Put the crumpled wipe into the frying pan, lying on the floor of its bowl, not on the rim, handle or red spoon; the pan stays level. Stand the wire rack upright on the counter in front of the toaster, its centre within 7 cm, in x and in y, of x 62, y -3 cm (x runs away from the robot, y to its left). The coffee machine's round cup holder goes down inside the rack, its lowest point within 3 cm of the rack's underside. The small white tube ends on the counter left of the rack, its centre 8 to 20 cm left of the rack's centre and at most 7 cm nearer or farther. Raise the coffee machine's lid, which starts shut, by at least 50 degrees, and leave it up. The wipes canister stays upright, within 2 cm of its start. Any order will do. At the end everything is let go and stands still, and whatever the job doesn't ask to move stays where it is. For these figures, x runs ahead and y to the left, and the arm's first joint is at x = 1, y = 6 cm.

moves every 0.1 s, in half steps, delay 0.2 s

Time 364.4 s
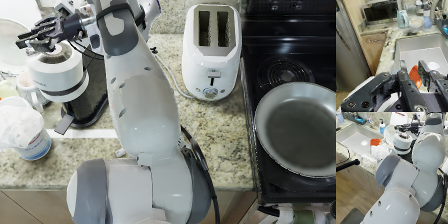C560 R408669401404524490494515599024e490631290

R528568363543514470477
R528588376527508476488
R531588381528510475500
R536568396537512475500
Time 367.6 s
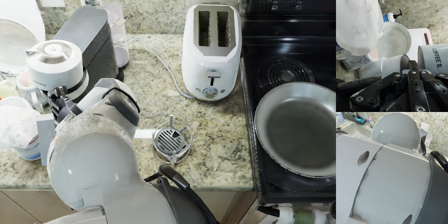C560 R421699382435526571509409541000e486596262

R513394496503494489500
R515386502503494489500
R518386508503494489500
R519398512505494490500
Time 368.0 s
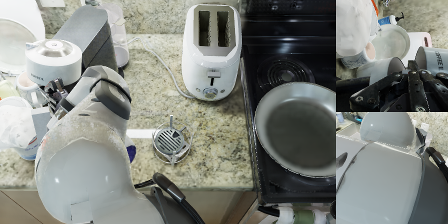C560 R421690382433529569503409542000e485593257

R520412514503496492500
R517440507502498493500
R517462501
R516478497
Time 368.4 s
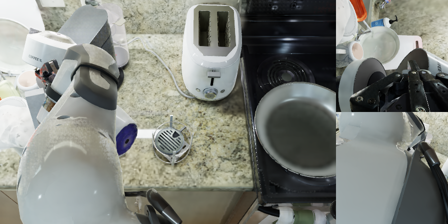C560 R422678385433531567499409541000e484590253

R513484494
R513486494
R513486494
R513486494
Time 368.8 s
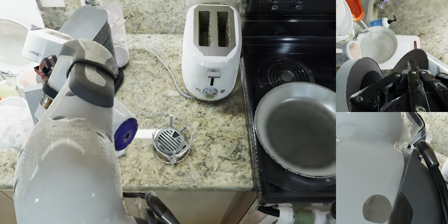C560 R422677385433531567498409541000e483590251

R513490494
R512494495
R509500495
R506506495
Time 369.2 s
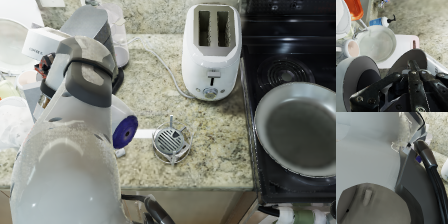C560 R423675385433531568497408540000e483589250

R503508495
R500508494
R496508496
R493506495
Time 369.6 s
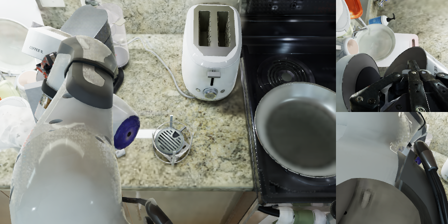C560 R425674385434532568497408540000e484589250

R492506497
R492506497
R492504497
R493504498
R494502500
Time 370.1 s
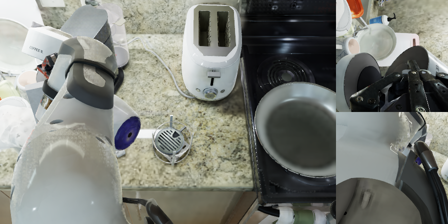C560 R425675384434532568497409540000e484589249

hold
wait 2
R497510476
R497520449
R496528423506498500500
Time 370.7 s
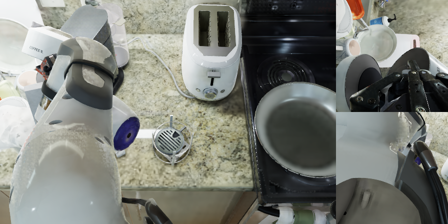C560 R424675384433532567497409541000e483589249

R498528408510500499500
R499526399513500496500
R503516419512500495500
R503514419516500494540
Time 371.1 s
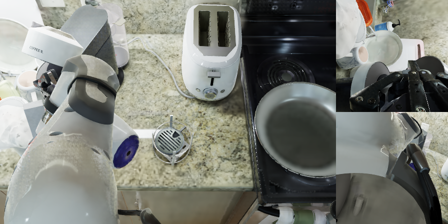C560 R422682373432530566498408540000e483587245

R502516418520500495540
R498522411523500496540
R500520425519500497540
R501522424519500494536
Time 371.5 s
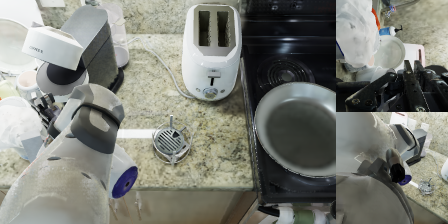C560 R421686362431527567497406534021e481586240

R499522423522500494526
R498526416523500496517
R498520429520502495507
R497534446522500494500
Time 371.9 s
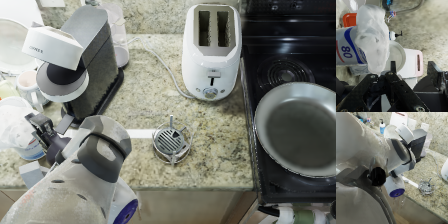C560 R419691351430522568496404527058e480585237

R496540466523500493500
R496548477523500496500
R495554488520502495500
R497550497516502497500
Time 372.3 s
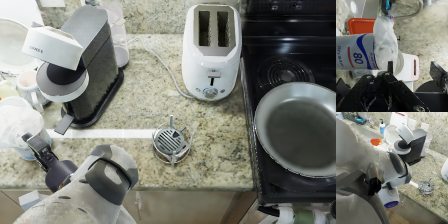C560 R418696342429517568494402519058e480585238

R502544511513504496500
R506534522512504495500
R507528526510506496500
R505524530510506496500
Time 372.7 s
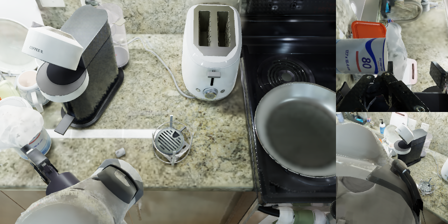C560 R417703340428514568494401513058e482587245

R504522531510504496500
R505522533509504495500
R505524533507504496500
R504518529507504496500
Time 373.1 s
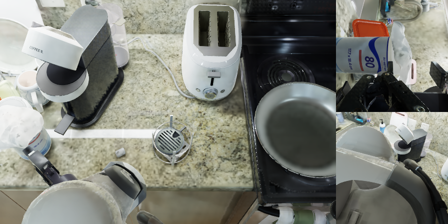C560 R416705341428512568494401511058e483589250

R504514526507504496500
R506510522506504497500
R506508519504502496500
R506506519504502496500
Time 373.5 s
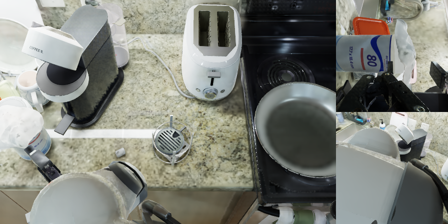C560 R416707342428511569494401510058e483591253

R506504519504502496500
R505504514
R504506510
R501504504
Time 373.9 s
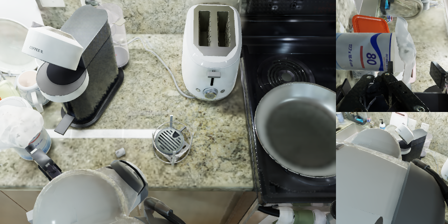C560 R417707344429511569493401508058e484591254

hold
hold
hold
hold
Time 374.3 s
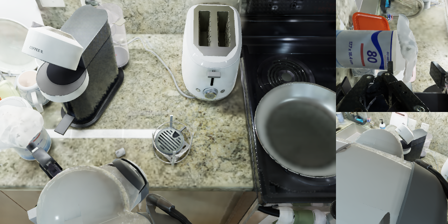C560 R417708345429511570493401508058e484592255

R487500512
R473502527
R455506546
R439512557
R442516552
R447516542
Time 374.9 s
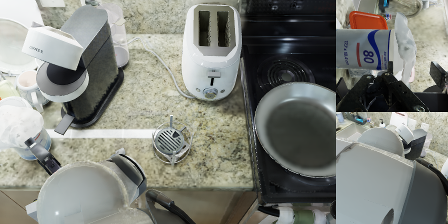C560 R414707349429510570493400507058e483593257

R460516530
R469514522
R478512514
R485508508
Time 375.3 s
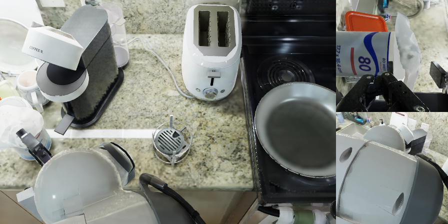C560 R408708355429510569493400507058e483596262

R489506502
R489506499
R490504498497502497460
R490504498497502497460
